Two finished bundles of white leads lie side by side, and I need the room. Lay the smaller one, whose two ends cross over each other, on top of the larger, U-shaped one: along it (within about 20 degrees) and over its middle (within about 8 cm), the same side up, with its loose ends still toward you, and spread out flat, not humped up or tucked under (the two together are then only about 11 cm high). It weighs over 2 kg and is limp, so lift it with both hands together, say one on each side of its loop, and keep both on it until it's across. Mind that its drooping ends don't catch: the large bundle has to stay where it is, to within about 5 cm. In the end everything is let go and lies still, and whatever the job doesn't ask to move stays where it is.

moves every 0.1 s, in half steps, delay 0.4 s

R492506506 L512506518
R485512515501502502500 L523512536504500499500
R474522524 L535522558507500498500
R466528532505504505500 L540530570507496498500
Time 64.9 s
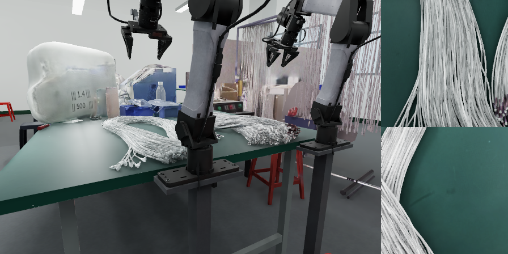C511 R593482513477589541587499550094 L462480438477588542588500547094

R454534543507506506500 L545532590511492499500
R449538554510508507500 L549536606515490500500
R444540563512510508500 L551544621517488499500
R445542568512512508500 L551546627518486497500
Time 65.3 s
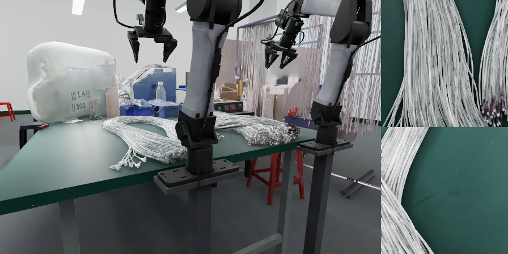C511 R591486515476589539586501550094 L469484445481588544590497544094

R442540571514512510500 L549544633520484497500
R442540573516512511500 L551542635521484498500
R440540572516512511500 L551546635523486498500
R440542572516512511500 L551546635523486498500
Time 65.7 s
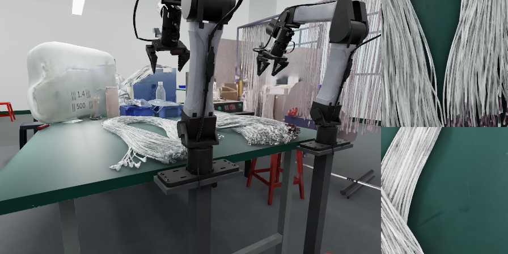C511 R583494521475588540587502549094 L481492462484587547591494542094

R439544574516512511500 L551548635523488498500
R439546574516512511500 L550550637523488498500
R439550576516510511500 L548550639523490498500
R436552577514510510500 L547544642523490498500
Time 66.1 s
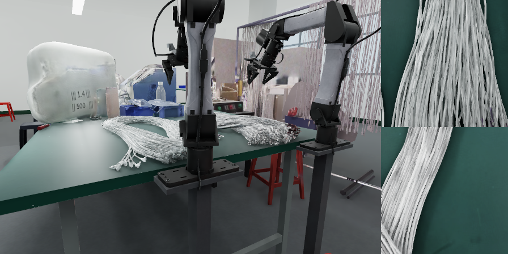C511 R574504529474586544589503546094 L491501481486584552590489543094

R436558579514510508500 L541538647525490499500
R435562581514508508500 L539534648527492499500
R441560577514508508500 L530536634525492499500
R446556572512506508500 L522538619521494500500
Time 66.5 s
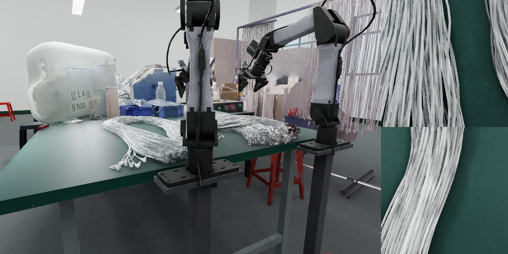C511 R566514538473584547590505543094 L501516499487583553589486544094

R455546562512506508500 L513532599518494501500
R457536556512506508500 L509526586516494502500
R462520552512504508500 L507518571514494502500
R464512546513504506500 L507512562514496502500
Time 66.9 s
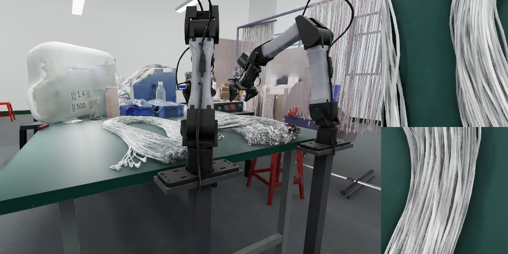C511 R558527548473583549591505541094 L507528518487580558588482544094

R471496537513504506500 L506502543512496501500
R475484530513502506500 L504494530510496503500
R480476526511502505500 L502488523510498503500
R483478522509502505500 L502486521510498503500
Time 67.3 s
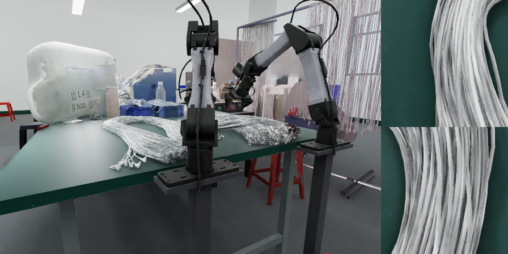C511 R555537552473583549592506540094 L508534527487578561587480545094

R484478520509502505500 L501488519507498504500
R486482519507502504500 L501490517505498504500
R487486515508502502500 L502492515505498504500
R491492510 L502498509
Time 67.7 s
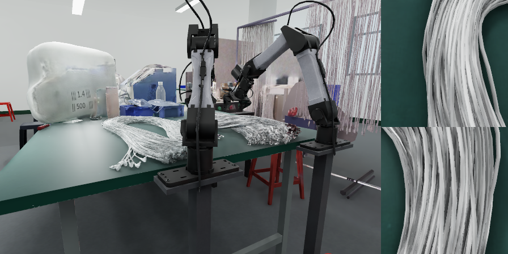C511 R554537554473582551592506540094 L508535529487577562587479545094

R497498503
hold
hold
hold
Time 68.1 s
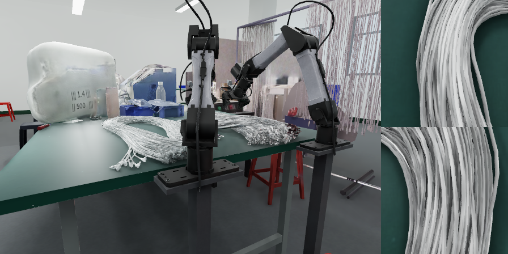C511 R552535556472579554592506539094 L509533531486576564587479544094

hold
hold
R496524515 L501524517
R491550531 L503548534
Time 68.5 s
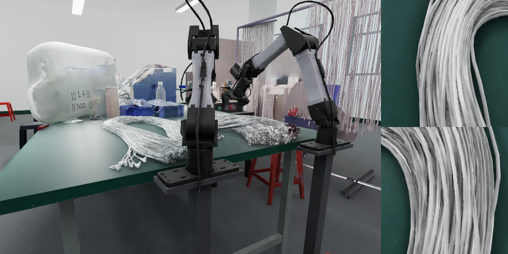C511 R552535556472579554592506539094 L508534531485575564587480545094

R492560535498498499500 L505556541500498500500
R494564529 L503560534
R491548523 L502546528
R491534523503498503500 L503530526
R494520519503498503500 L503514520
R496518515 L504512516
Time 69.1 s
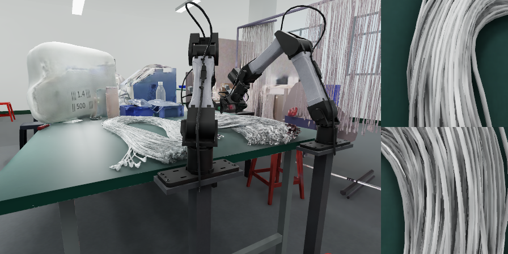C511 R550544559473581552592505539094 L509543536484576563587480546094

R496516513 L502512515
R497520512 L502514515
R500522508 L503518511
R500516506 L502512507
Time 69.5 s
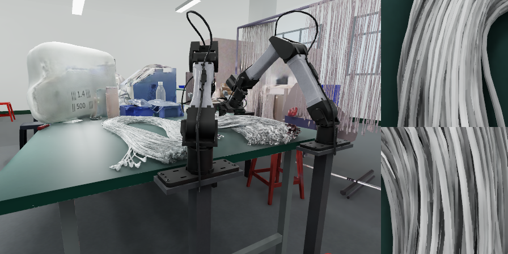C511 R548549562473580553592505539094 L509548539484576563587480546094

R501514504 L502510507
R501516504 L502512507
R501520504 L500518506
R501520504 L501518502
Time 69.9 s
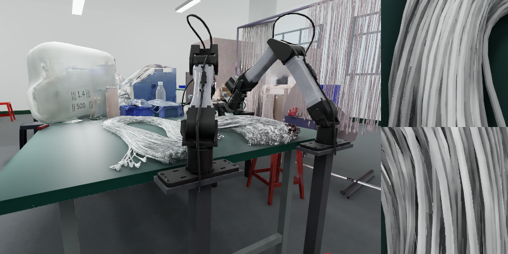C511 R548552563473580554592505539094 L509551541484576564587480546094

R501516502 L502520499
R502508501 L501520496
R504508499 L502520494
R504508499 L502520494494502498500
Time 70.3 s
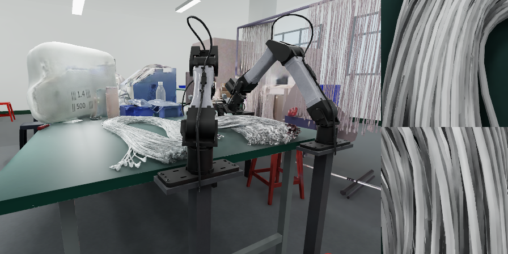C511 R547554564472579554592505539094 L509551542484574565587479545094

R504508499 L502520492494502498500
R504508499 L502520492494502498500
R505508497 L502520492494502498500
R505508497 L502518492494502498500
R503508497 L502518492494502498500
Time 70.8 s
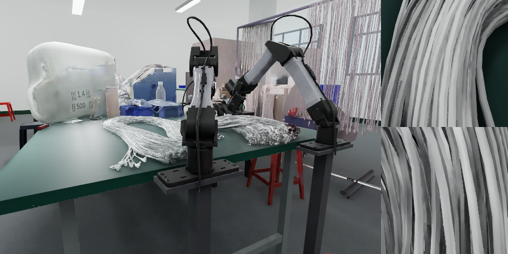C511 R547554564472579555592505539094 L509551543484574566587479545094

R502508494 L502518492494502498500
R502508494 L502518492
R502508494 L500518492
R502506494 L500518492
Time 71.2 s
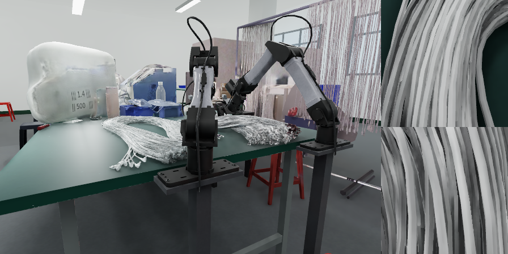C511 R547554565472579555592505539094 L509551543484574566587479545094

R502506494 L500518492
R502508494 L500518492
R502506494 L500518494
R502506494 L500518492
R502506494 L500518492
R502506494 L500518492
R502506494 L500518492
R502506494 L500518492
R502510494498500501460 L500518492494500498460
R502512494498500501460 L500520492494500498460
R502512494498500499460 L500518492494500498460
R502512494498500499460 L510516495496506499460
R502512494498500499460 L510514495496506499460
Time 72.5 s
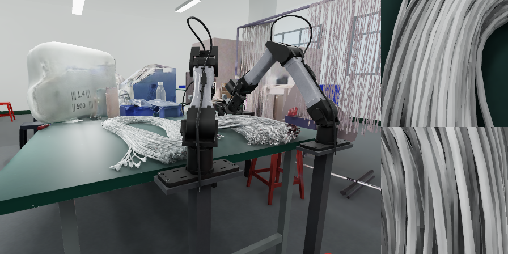C511 R547554565472579555592505540085 L509551543484574566586478546076

R502512494 L510516495496506499460
R502512494 L510514495496506499460
R502512494 L510514495496506499490
R502512494 L510516495496506499490
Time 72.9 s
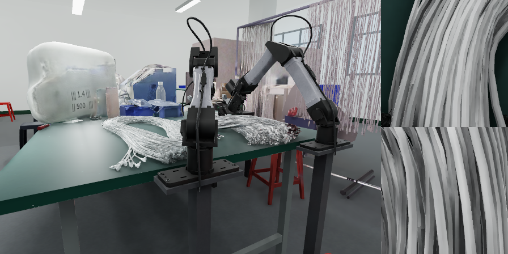C511 R547554565472579555592505540085 L508551543482574565585479548059

R502512494 L510516495496506499490
R502512494 L510516495496506499490
R502512494 L510516495496506499490
R502482494504500501490 L510486495502504501490
R502454494509500505490 L508458494508504502490
R504424495515500506490 L506430493513502504490
R504394493519500507490 L507400491519502507490
R505364489521500508490 L508372488523502509490
R506336487525500507490 L508342486526500510490
R502344494525500507490 L507344491527498508490
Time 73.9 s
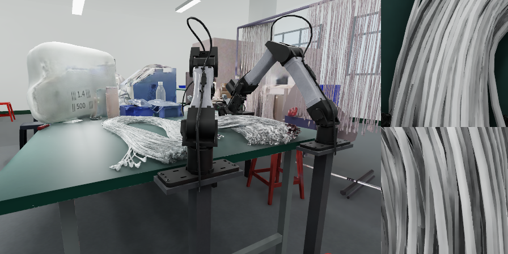C511 R547554565471577556591506540085 L508551543482573566585479547058

R496354507529500508490 L503350503527498506490
R491366516528500510490 L499356510528498504490
R492338512536500512490 L503328505534498506490
R492338514536500512490 L502328507534498506490
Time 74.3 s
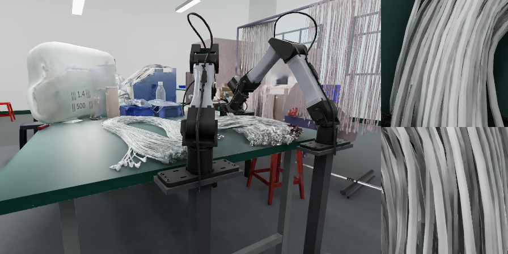C511 R549550561471578555591506540084 L509550539481573566587481546057

R492340514536500512490 L502330507534498504490
R490348522536500512490 L498338514534498504490
R487354523535500510490 L498346516533496501490
R487356525535500510490 L498346516533496501490
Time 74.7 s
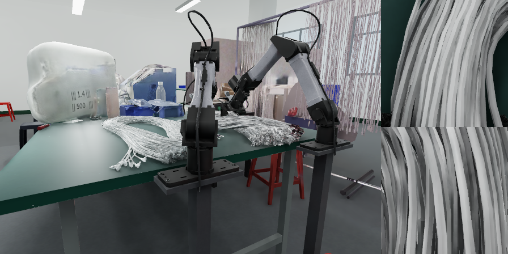C511 R550548559471578555591506540084 L509548538480572566587482546057

R487356525534500512490 L498346516533496501490
R487356525534500512490 L498348516533498501490
R488360526534500512490 L498356516532498499490
R491340523538500513490 L502336513537498500490
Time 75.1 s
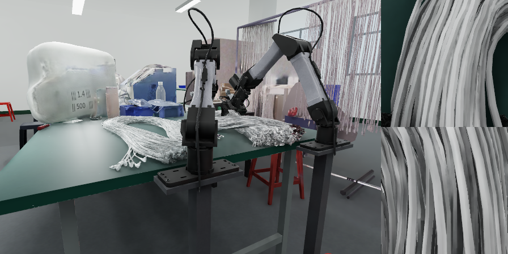C511 R550547559471578555591506540084 L510547538479572566587483546057

R491358524536500512490 L502354515534498499490
R493348517537500515490 L504346507537498502490
R496344513541500516490 L507342504539498503490
R501328502543500517490 L510330495541498503490
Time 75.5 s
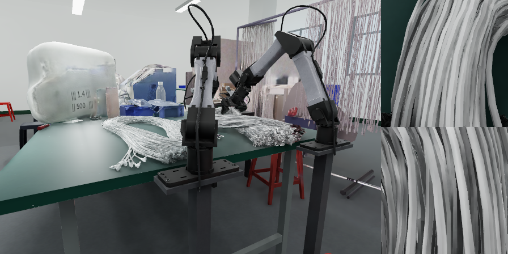C511 R550540558470576557591506540084 L510540537478570568588483545057

R502350509541502516490 L510348503539500501490
R505344504541502516490 L513342498539500501490
R507340498543502517490 L515336490541500501490
R505358504541502516490 L510354495537500500490
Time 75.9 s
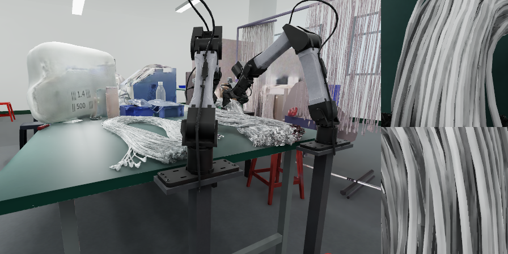C511 R551528555468572561591506542084 L511528534475565572588484545057

R507340496543502517490 L514338487541500501490
R510328488544502519490 L516328480543502502490
R505350495541502516490 L512350487539502501490
R510336488544502519490 L516334480541502501490
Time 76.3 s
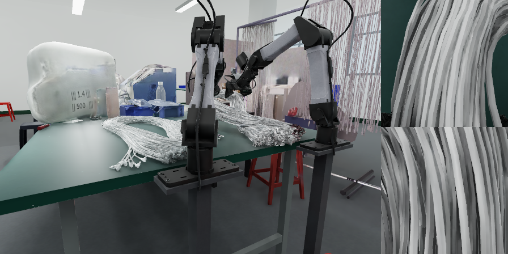C511 R554516551466568565591506542084 L514516529473560575588484544057

R511324482546502520490 L518324474543502502490
R505346489543502518490 L514346481539502501490
R507328481546502520490 L514330473541502501490
R499354498543500518490 L508354488538500498490
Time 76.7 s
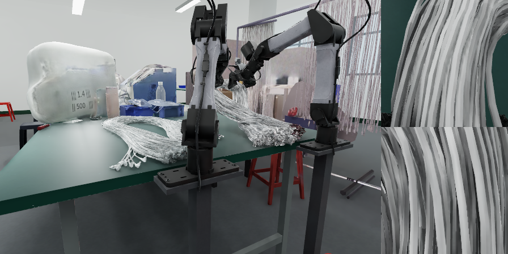C511 R556505546464564568591505542083 L517505524472555579589483543057

R502334486544500519490 L509336476542500499490
R495350495543500518490 L504350485540500499490
R501322482546500521490 L508324471544500500490
R496334491544500521490 L506336481544500498490
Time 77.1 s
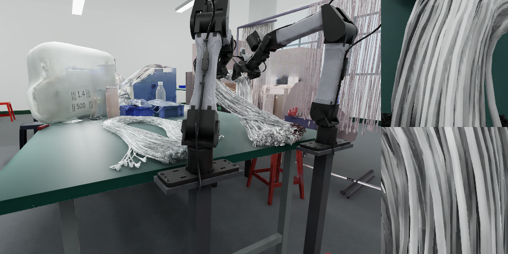C511 R560494540464560572591504542083 L520495519472550582590484541057

R492348500542500520490 L501348490542500498490
R497326489546498521490 L507326477546500499490
R493340494544498521490 L503340482544500498490
R490346499543498523490 L499346487542500498490
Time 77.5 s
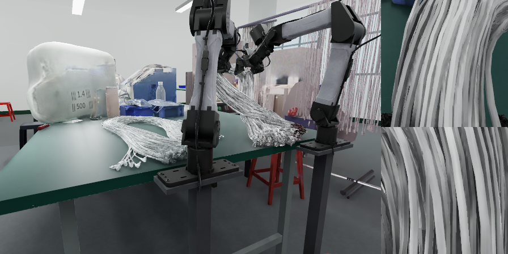C511 R562488536464558573591503542083 L522489514471548583590485541056

R485356508543498523490 L497356497543500496490
R490330491547498524490 L502330478546498499490
R490334493545498523490 L502334480544498498490
R489338495545496525490 L499336483544498498490
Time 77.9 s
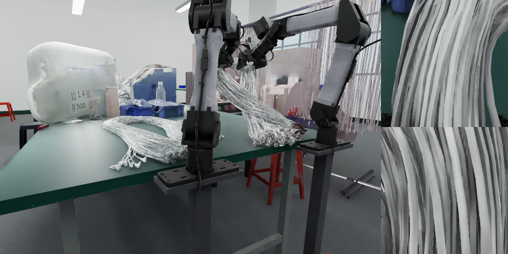C511 R564482533465556575591502541083 L524484511471546584591485540056

R486346504546496528490 L496346493543500496490
R492322483550496529490 L504322472546500499490
R491328487549496526490 L503328476544500498490
R490332491549496526490 L500330477545500496490
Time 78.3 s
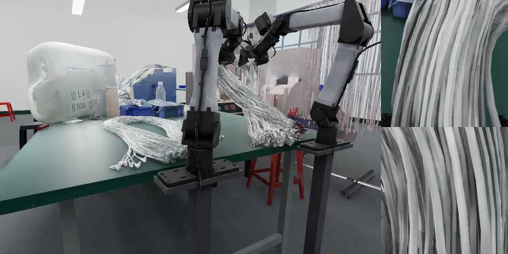C511 R565478530465555576591501541083 L525480509470544585591485540056

R485342500548496528490 L497340489543500496490
R481358507544496527490 L493354496541500495490
R490330485549496526490 L502328471544498498490
R490330485547496526490 L502328471544498498490
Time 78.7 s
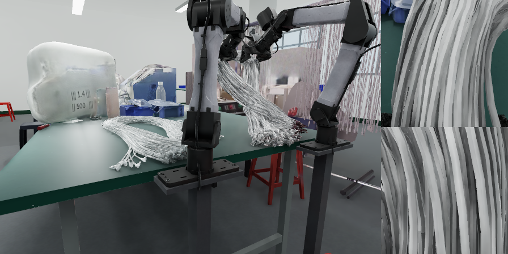C511 R566474527465554577591501541083 L526476506470542586591485539056

R489340488546494528490 L501338475545498496490
R499330466548494528490 L511330453545500496490
R496360476541496524490 L510358463539500495490
R506342456543496525490 L518342443540500497490
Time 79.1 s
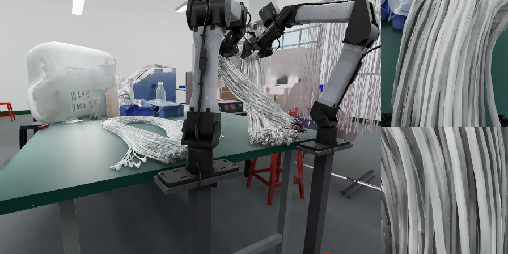C511 R566468525465550579591500541083 L527470504469538587591486539056

R503356470539496524490 L515356456539502495490
R512342445543496525490 L525342434541502495490
R505362462539496524490 L518362451537502494490
R515352442541496524490 L526352431539502495490
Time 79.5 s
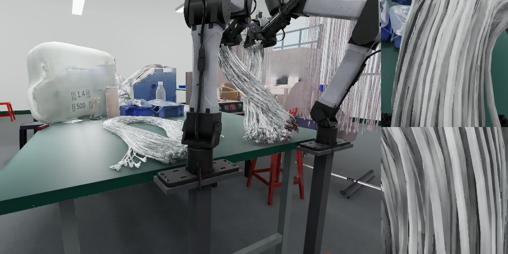C511 R568458520462543582591500542083 L528460498468531589591485538056

R519344426541494524490 L533344414541504495490
R511364441537494523490 L524364430537504494490
R516352430538494526490 L528352418538506492490
R494356427536494527460 L510348413535506495490
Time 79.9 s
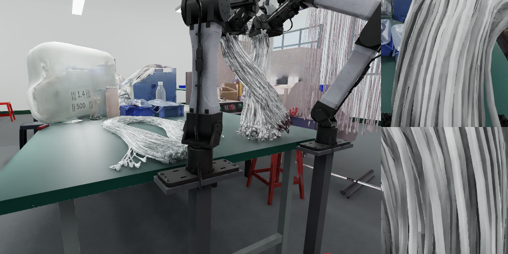C511 R571447512461536585591499542083 L532450490467523591592485537056

R484382446529494523460 L507374433531504492490
R470388444524494526460 L492374427529504494490
R444422455513496527460 L471398440520502497490
R423438457507498527490 L454408441515498500490
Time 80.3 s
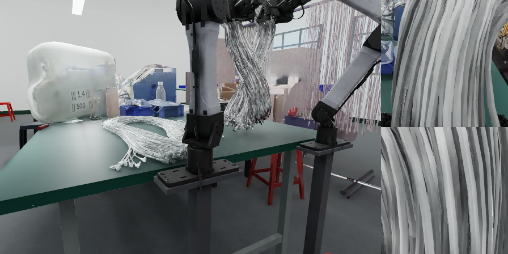C511 R575433500459525588590498543076 L535437478464513593592488537056

R406454465501498532490 L441416444512498503490
R413466477498498529490 L448432456510498501490
R405476475496498528490 L443440459508496502490
R400482471494498527490 L441446460506498502490
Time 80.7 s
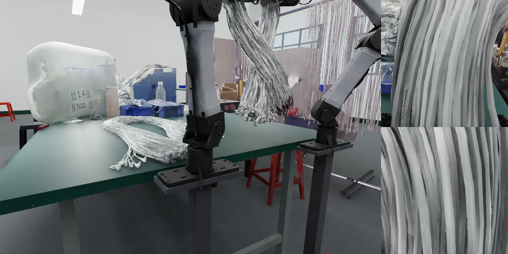C511 R572422489453514587588499547075 L532425467466506594593489535056

R393486465494500529490 L436446455503500503490
R408486474494500527490 L450450463
R406496471490500526490 L450456463504502499490
R406504471489500524490 L449466467504502499490
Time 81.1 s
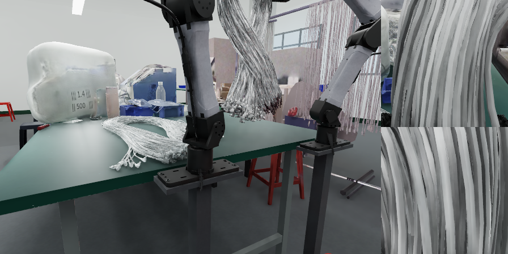C511 R562420484449512585586506551075 L523420460461505592592497539056

R403510468487502523490 L443470465502502499490
R417508476489504524490 L458472473503504497490
R416516474487502523490 L460476474503504497490
R416522474485502523490 L461484476501504496490
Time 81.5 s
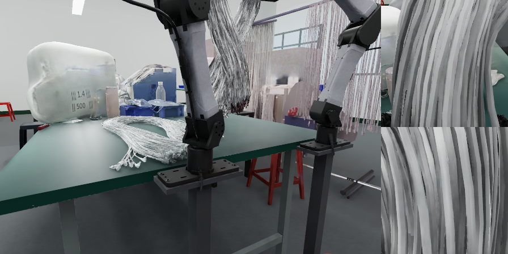C511 R550421478444511582583514554075 L513417453457506590590505543056

R410532472485502523490 L455490475499504496490
R421528479486504521490 L466488482
R437546486486504519490 L481510493502504492490
R455566496485506515490 L495534503503504488490
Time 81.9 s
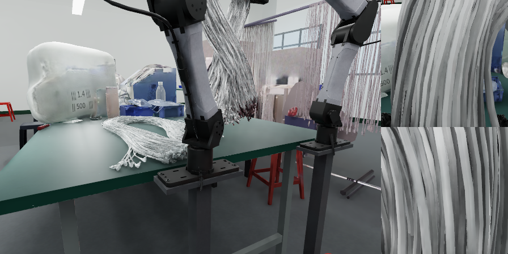C511 R540424473441513580580520556075 L503418447454509588589510545056

R468586503485508510490 L504556516502504486490
R479566507487508509490 L514540523506506485490
R484558518490510507490 L514536537509510482490
R483556530491512508490 L509536548512510479490
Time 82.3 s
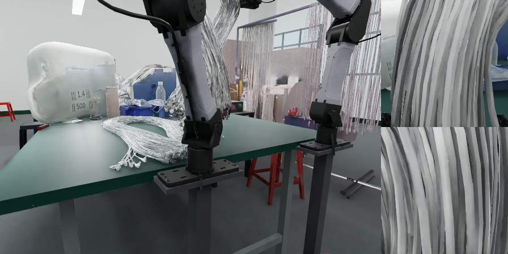C511 R531432469438516577578525558075 L495422441451514586587515547056

R479568538490512507490 L506546558511512476490
R465554550491516508490 L493532575512514479490
R456536558493518510490 L480514584516516482490
R444536563495520509490 L468516591516518482490
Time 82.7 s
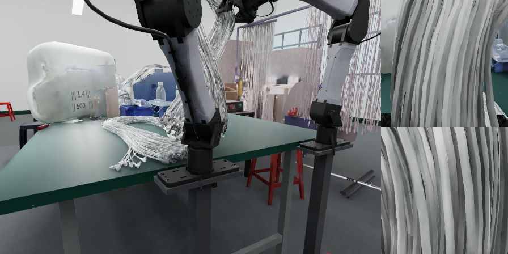C511 R527444468437523574578525558075 L492435440449521584586516548056

R446534557496520507490 L475512580513514485490
R444540557496520507490 L471518579513514485490
R443544561495520505490 L468524584511514484490
R435552569495522505490 L457532592511514482490
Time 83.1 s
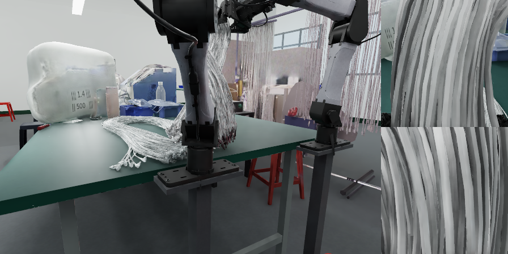C511 R523451473438526574579524557074 L486442447453525585588512546056

R443548561495520505490 L468526584511512484490
R443550561495520505490 L468528584511514484490
R441548562495520505490 L464528583513514485490
R433552568495518505490 L452534588513514485490
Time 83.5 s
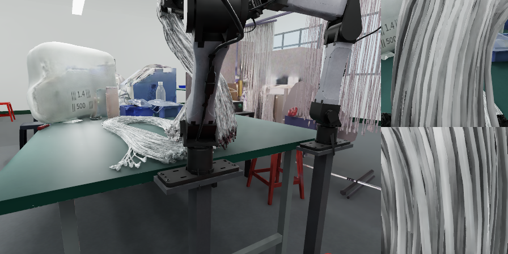C511 R516455479440528575580523555074 L478447453455527585589508545056

R441548560496518507490 L462528581513514485490
R443552561494518507490 L464532581511514484490
R443554563494518507490 L462532581513514485490
R435558569494516507490 L454538587513514483490
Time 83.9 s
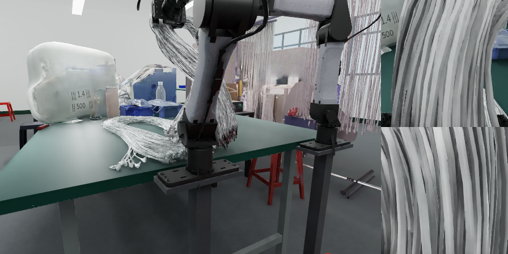C511 R509460486444531577583520553074 L471453460456529585589506544056

R446556559496516507490 L465534577513514485490
R446558559495516509490 L465536577513514485490
R444558559495516509490 L464538575515514485490
R438564565496514507490 L458544582515514485490
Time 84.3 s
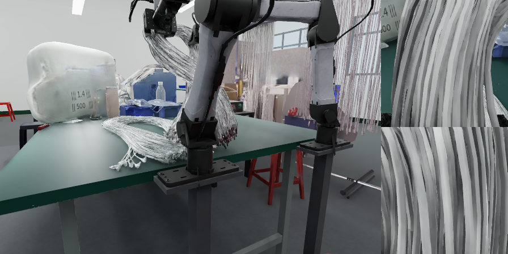C511 R502466492446533578584518551074 L463460468458532585590504543056

R446558557495514509490 L467536572515514485490
R448562558495514509490 L469538572515514485490
R448560558497514510490 L467538572516514488490
R442566565497514510490 L461544576516514486490
